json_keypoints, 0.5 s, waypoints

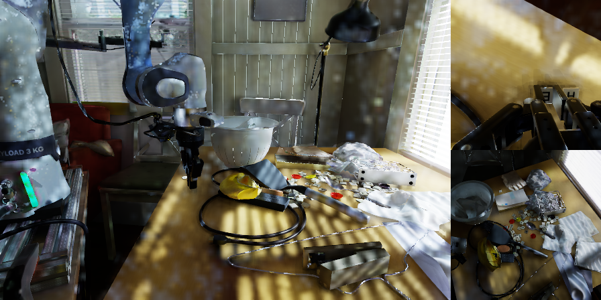R 365 18 19, 0 0 -100, 0 100 0, 17. Camera 151 -671 315, 40 88 -27, 91 -42 1
{"arm": {"points": [365.2, 18.0, 138.6, 365.2, -0.9, 18.7, 365.2, 36.5, 18.6]}}

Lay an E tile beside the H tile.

{"arm": {"points": [366.5, 17.9, 138.3, 366.7, -7.7, 18.4, 366.7, 43.3, 18.3]}}
